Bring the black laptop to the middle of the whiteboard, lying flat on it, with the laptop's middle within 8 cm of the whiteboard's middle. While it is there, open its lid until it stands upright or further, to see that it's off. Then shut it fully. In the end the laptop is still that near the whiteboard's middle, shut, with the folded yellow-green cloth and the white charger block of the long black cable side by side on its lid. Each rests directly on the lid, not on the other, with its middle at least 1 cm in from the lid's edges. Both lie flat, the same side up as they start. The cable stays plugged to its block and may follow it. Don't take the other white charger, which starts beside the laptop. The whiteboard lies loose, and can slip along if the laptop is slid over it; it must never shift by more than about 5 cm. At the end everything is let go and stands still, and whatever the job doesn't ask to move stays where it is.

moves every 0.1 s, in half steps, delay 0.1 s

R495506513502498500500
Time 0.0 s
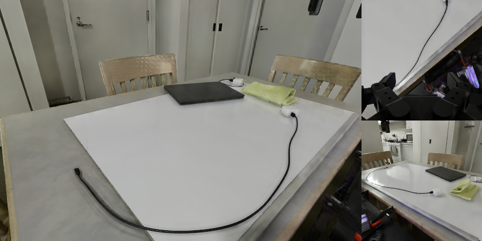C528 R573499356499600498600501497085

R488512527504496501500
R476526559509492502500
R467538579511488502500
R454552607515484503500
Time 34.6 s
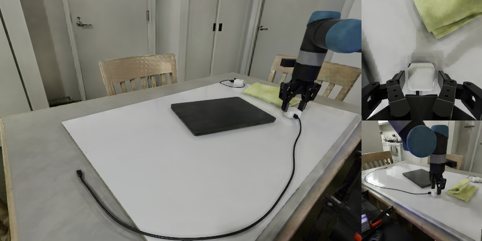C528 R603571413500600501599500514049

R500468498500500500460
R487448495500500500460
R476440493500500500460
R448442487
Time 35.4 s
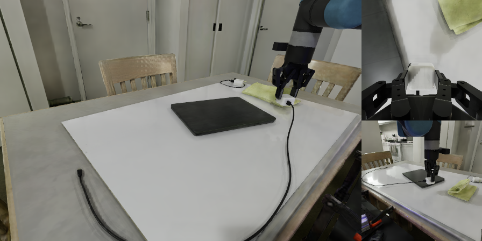C528 R588557409500600501599500516042

R384500469500488500490
R384504467500488500490
R384506469500488500490
R384506469500488498490
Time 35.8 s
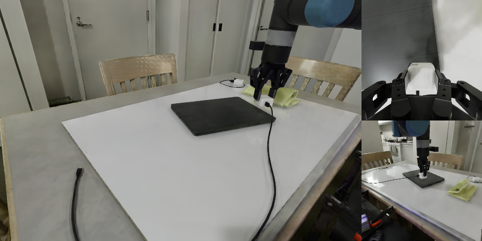C528 R567557403500600501597500524042

R384506469500488498490
R386506466500488500490
R386506468500488500490
R386508468498486500490
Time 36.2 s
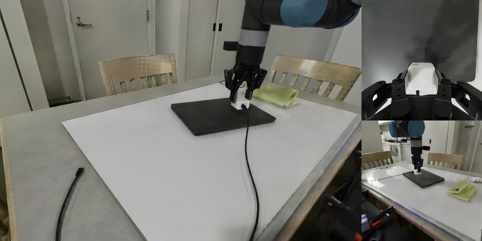C528 R546558397500600501595500531042

R384506469498486498490
R404512472500490500490
R421518477500492500490
R454530486
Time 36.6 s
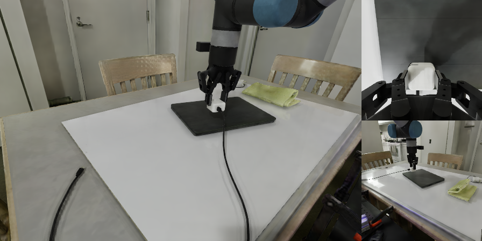C528 R527559391500600501592500538042

R472538492
R491534498
R496528499
R500520500
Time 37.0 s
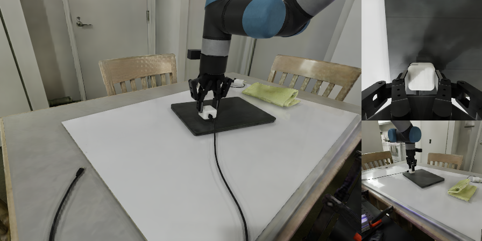C528 R522564390500600501592500539042

R500520498
R500512498
R500508498
R500504500
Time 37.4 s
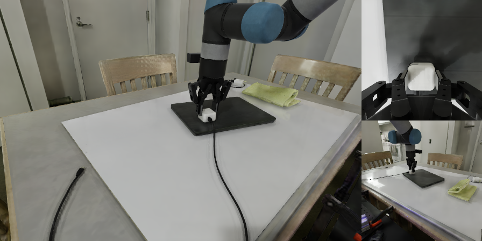C528 R522567390500600501592500539042

R500504500
R500504500
hold
hold
hold
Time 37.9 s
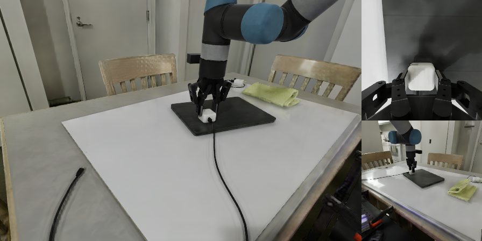C528 R522567390500600500592500539042

hold
R500494500500500500526
R500488500500500500526
R502460502500500500526
R505436505500500500519
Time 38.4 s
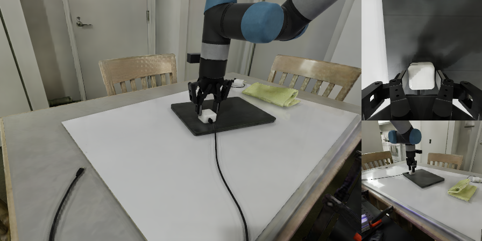C528 R522566390500600500592500539054

R531424528502496500509
R554432549502494500500
R587458577502492500500
R602482590500490500500
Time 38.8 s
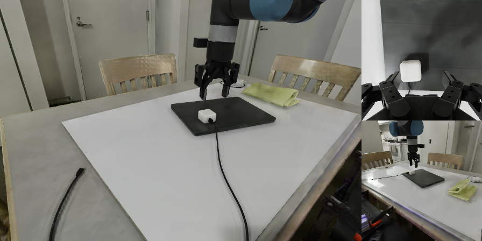C528 R529555395500600501591499542069

R616498599500490500505
R616500599500490500505
R616502599500490500507
R615504599500488500500
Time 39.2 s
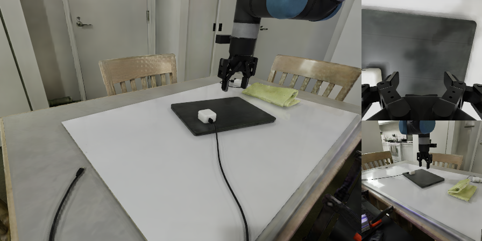C528 R549554413500600501588499547074

R614504597500490500500
R614504597500490500500
R614504597498490500500
R614506597498488500500
